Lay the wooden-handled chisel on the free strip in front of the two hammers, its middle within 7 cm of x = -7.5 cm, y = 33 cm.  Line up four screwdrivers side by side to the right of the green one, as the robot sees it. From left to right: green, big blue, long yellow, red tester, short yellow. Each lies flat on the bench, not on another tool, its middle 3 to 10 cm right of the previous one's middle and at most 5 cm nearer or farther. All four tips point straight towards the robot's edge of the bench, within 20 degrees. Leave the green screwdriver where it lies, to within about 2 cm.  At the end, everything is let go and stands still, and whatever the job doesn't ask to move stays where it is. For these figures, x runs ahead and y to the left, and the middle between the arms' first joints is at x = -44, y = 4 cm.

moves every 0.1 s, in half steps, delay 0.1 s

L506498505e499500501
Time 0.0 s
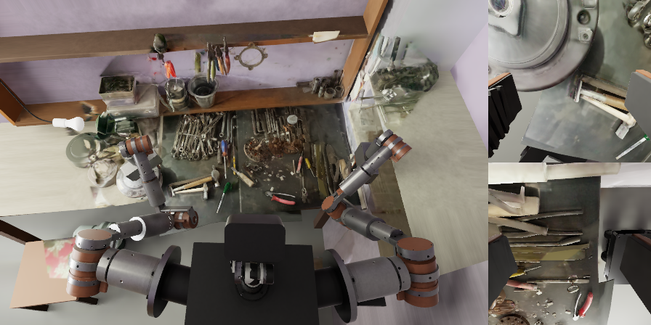C559 R624781401498600501498501400072e588759357 L403783405501597523579485560073e433769347

R505502497 L523490523503506500500e500496506
R505502497 L547480544506512502500e501492511
R504502498 L572472561507514504500e500490516
L596468567510520504500e500486518
L616464565510524504500e501484523
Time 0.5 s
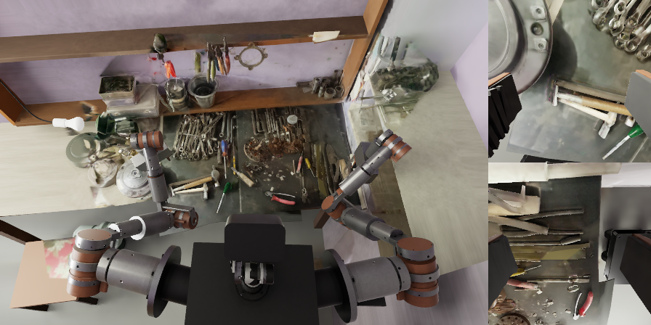C559 R624781402498600501498501400072e587758357 L419777418502596529586483549073e433767351

L635464559509524505500e502480525
L647470545507524507500e503478527
L652478528506526508500e504476525
L652490509505524510500e504476525
L644504491503520511500e506476524
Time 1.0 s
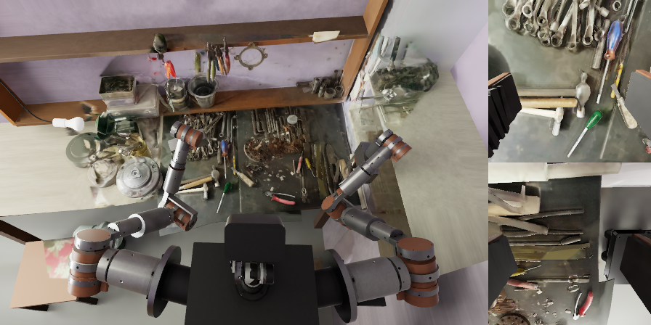C559 R624781402498600501498501400072e587758357 L459770428505593535595485527073e435761357

L629516478501518511500e508476521
L610524469499516513500e510476519
L590530468500512516500e508478518
L569534468499508513500e508480515
L548532470499506510500e505486510
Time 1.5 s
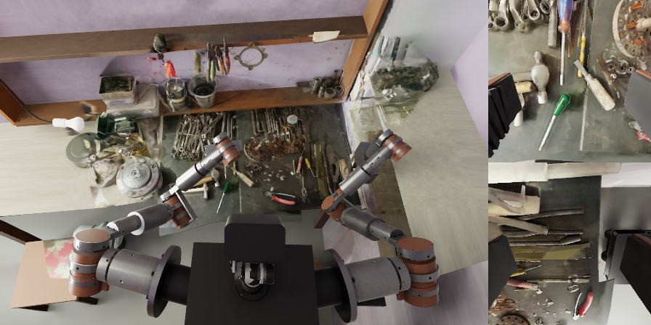C559 R624781402498600501498501400072e587758357 L488777420499594535599495514073e437756362

L530526478499504510500e505490507
L515516489500502506500e504492504
L505506497e501498501
hold
hold
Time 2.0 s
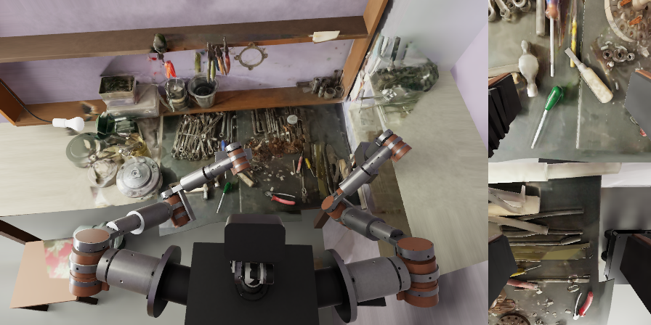C559 R624781402498600501498501400072e587758357 L493780417496594535599499512073e437753363

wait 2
L503506500497498500500e501496501
L516520500494492498500e506490505
L530538502490486496500e509482508
L538554499484480494500e512474513
L538562496481474491500e512470513
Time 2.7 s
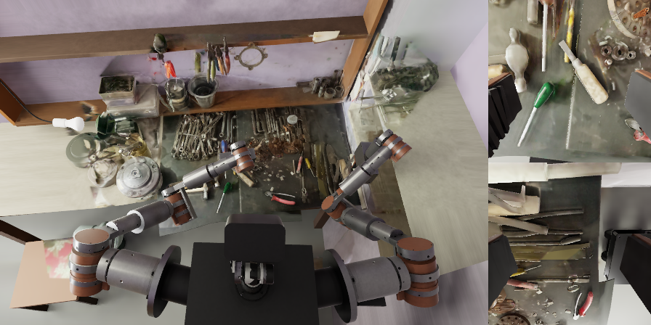C559 R624781402498600501498501400072e587758357 L499789417496596526597497523073e439750365

L534568495480466493500e514468515
L529570494478460491500e516464515
L519564493478458491500e514466515
L511554497481456494500e513466512
L506544500486460495500e513470509
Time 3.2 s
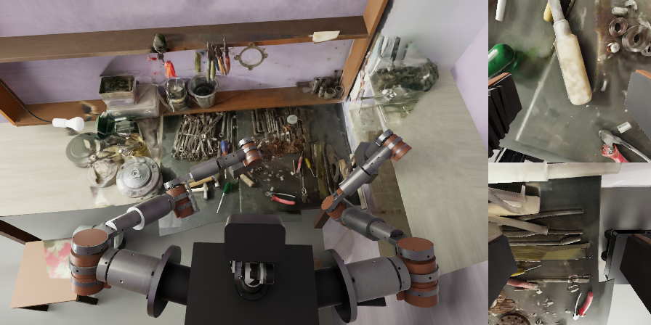C559 R624781402498600501498501400072e587758357 L506807415499600505581498559073e442742368

L501530501489468498500e509476508
L500516503493482499500e507484504
L501504501499494499500e501496501
hold
hold
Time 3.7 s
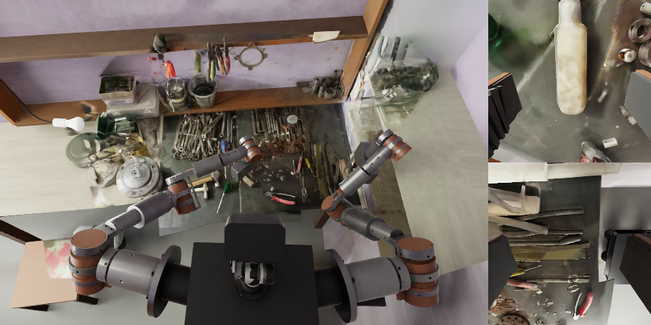C559 R624781402498600501498501400072e587758357 L507811415501600500571499571073e444738370

hold
hold
L499508499500502500478
L500514494500504500478
L498510496500502500493
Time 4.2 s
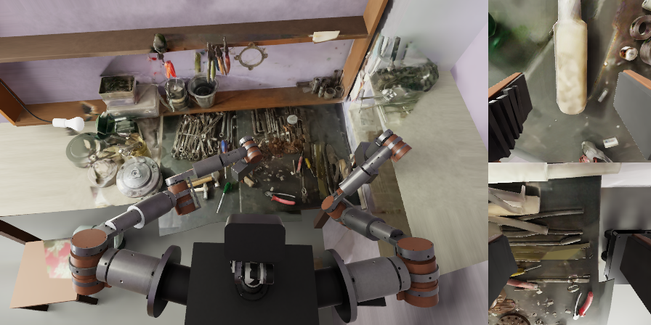C559 R624781402498600501498501400072e587758357 L507813415501600500571500570053e444738370

L500510500
L500512500
L499512499
L500512500
L500510500
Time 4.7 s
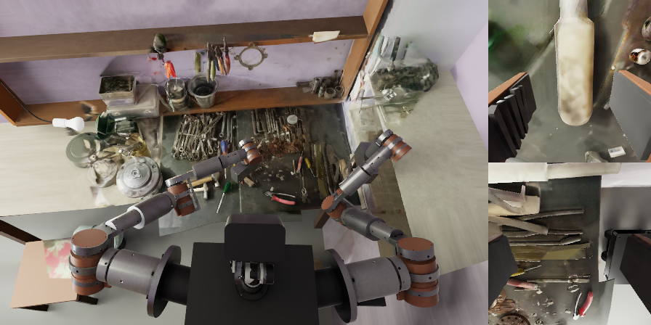C559 R624781402498600501498501400072e587758357 L507816415501600500571500570052e444740369

L500510500
L500510500
L500508500
L501506499
L500506500
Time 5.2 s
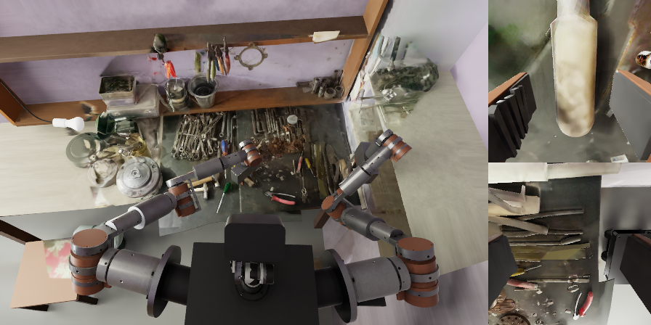C559 R624781402498600501498501400072e587758357 L507818415501600500571500570052e445740369

L500506500
L499504499
L500504500
L500506500
L500506500
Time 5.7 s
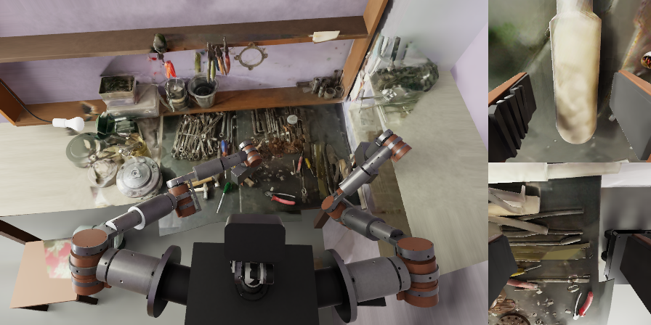C559 R624781402498600501498501400072e587758357 L507819415501600500571500570052e445740368

L500504500
L500504500
L500504500
L500504500
L500506500
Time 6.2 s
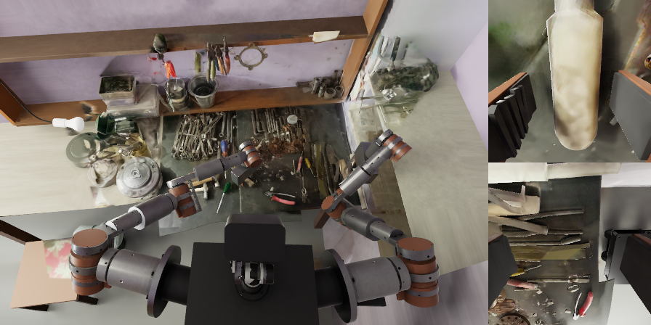C559 R624781402498600501498501400072e587758357 L507820415501600500571500570052e445740368

L499506499
hold
hold
hold
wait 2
L500500500500500500460
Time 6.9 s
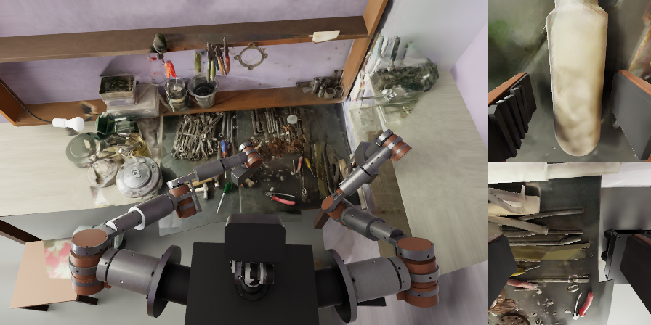C559 R624781402498600501498501400072e587758357 L507821415501600500571500570052e445741368

L500500500500500500460
L500500500500500500466
L500500500500500500466
L500500500500500500466
L501488501
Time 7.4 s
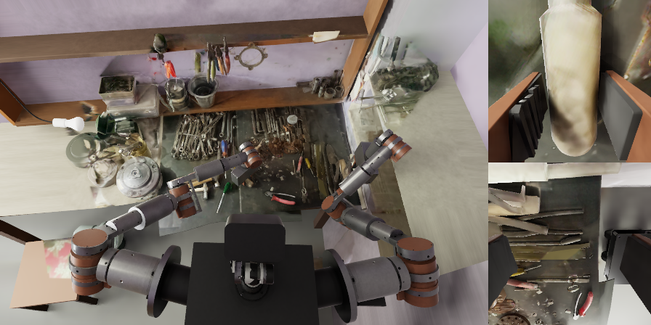C559 R624781402498600501498501400072e587758357 L507821415501600500571499570035e445740368

L500476500
L500472500
L501472501
L501472501
L500486500
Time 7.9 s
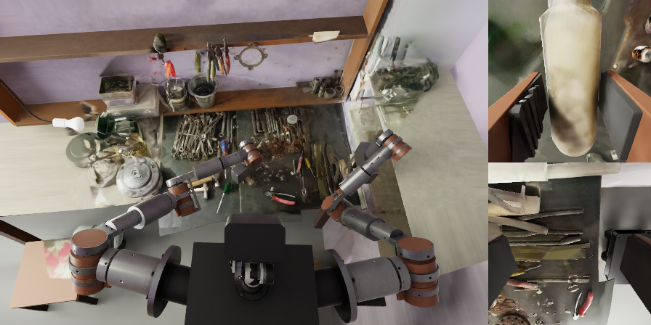C559 R624781402498600501498501400072e587758357 L507814414500600500572500570035e444740369

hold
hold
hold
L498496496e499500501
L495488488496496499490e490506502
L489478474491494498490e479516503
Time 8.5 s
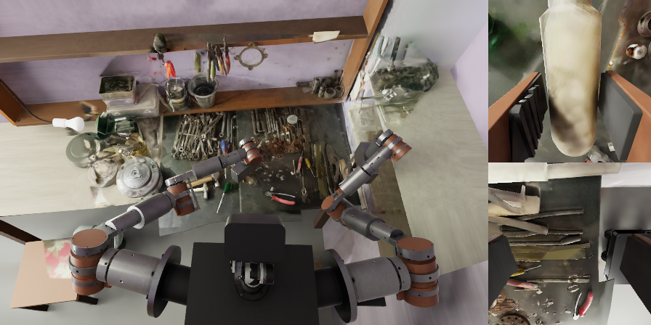C559 R624781402498600501498501400072e587758357 L506812413501600499571500571036e442741369

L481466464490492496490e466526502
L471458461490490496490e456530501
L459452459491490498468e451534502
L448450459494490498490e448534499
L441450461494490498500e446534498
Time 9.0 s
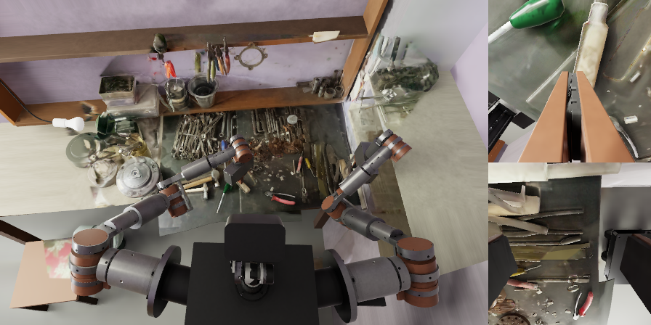C559 R624781402498600501498501400072e587758357 L497800402504599491564505577000e433747370

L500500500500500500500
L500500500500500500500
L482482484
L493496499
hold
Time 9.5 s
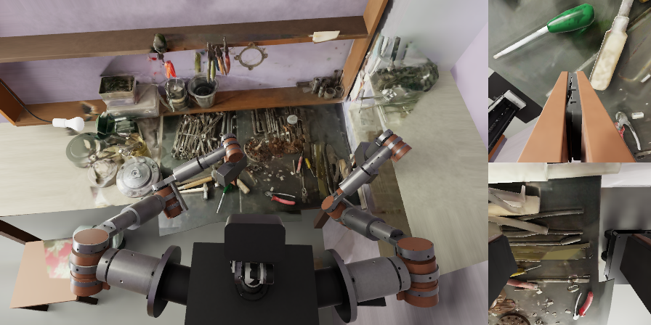C559 R624781402498600501498501400072e587758357 L493797400504599489562506578000e428750369

hold
L506510502503504500540
L513518506504508501540
L515520508504510501538
L515520508504508501516
L512518508504508501500e503488508
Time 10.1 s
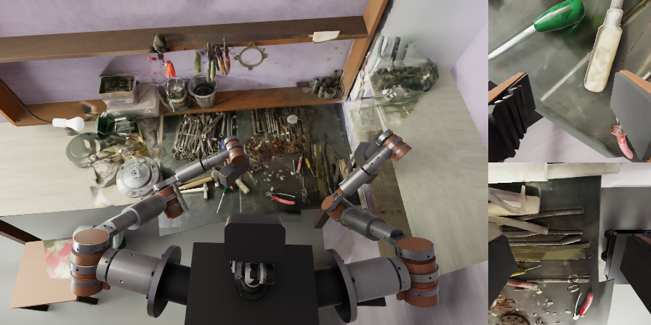C559 R624781402498600501498501400072e587758357 L496801401503600492566504575055e430749369

L510516506504508501500e501488508
L507514507503506503500
L507514504501506501500
L507512504503504500500
L507510504504504501500
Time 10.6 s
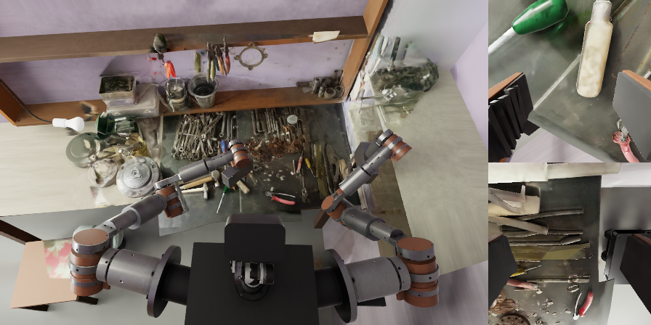C559 R624781402498600501498501400072e587758357 L499805403502600495571502570056e431748370

L507510504
L507508504501504501500
L506508502
L506506502503504500500
L503506503
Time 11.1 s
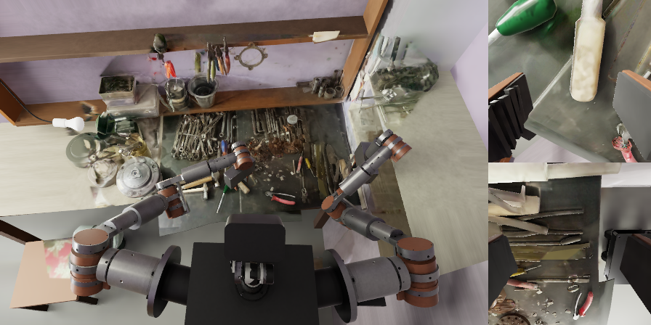C559 R624781402498600501498501400072e587758357 L500808404501600497573501568056e433747370

L503506503
L503506503500504500500
L504506501
L504504501
L501502501501502501500
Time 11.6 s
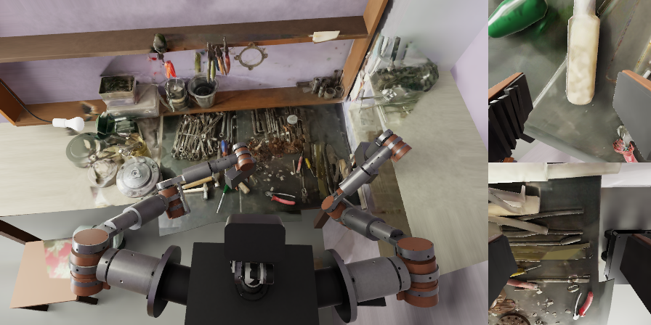C559 R624781402498600501498501400072e587758357 L501809404501600497575501566056e434747369

L501504501
L504504501
L503502503501502501500
L503502503
L501504501
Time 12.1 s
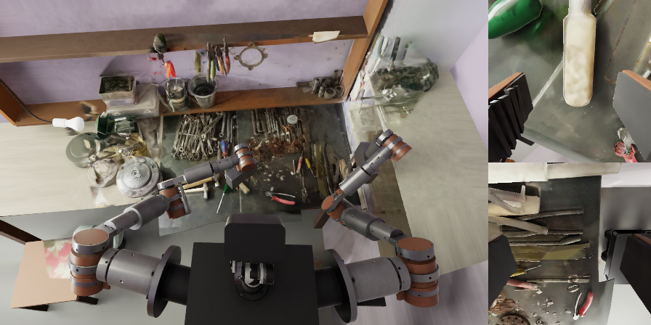C559 R624781402498600501498501400072e587758357 L502810405500600499576501565056e435747369

L501504501501502499500e504510493
L501504501e504508493
L503504500
L504504501501502501500
hold
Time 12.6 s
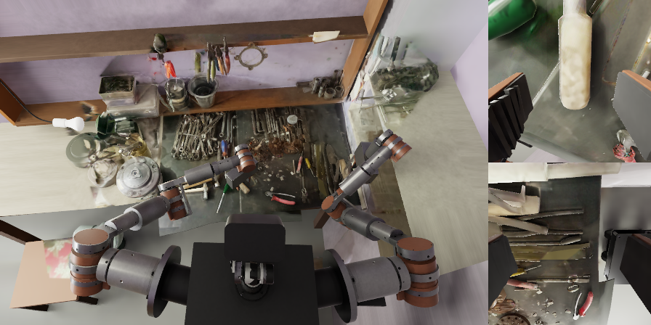C559 R624781402498600501498501400072e587758357 L503811405500600500577500564056e435748368

hold
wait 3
L499506501500500500494
L497512503500500500494
L497510503
L499510501
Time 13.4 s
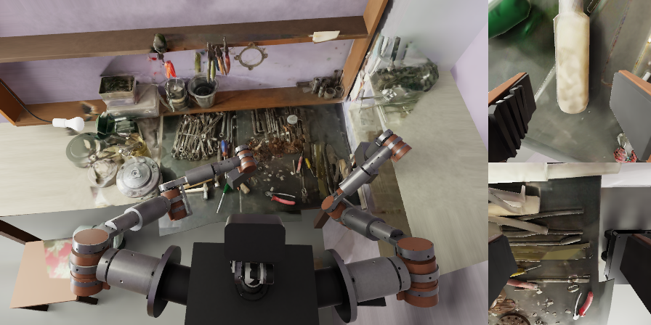C559 R624781402498600501498501400072e587758357 L503813406500600500577500564052e436748368

L500512500
L499512499
L499512499
L500510500
L500508500
